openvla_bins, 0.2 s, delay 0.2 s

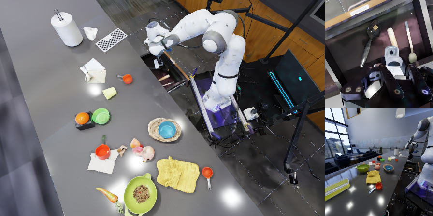R -25 -379 1327, 12 40 91, 18 89 -42, 32. Camera 1119, 0 -43 -90

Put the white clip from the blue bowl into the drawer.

126 148 163 128 128 128 1
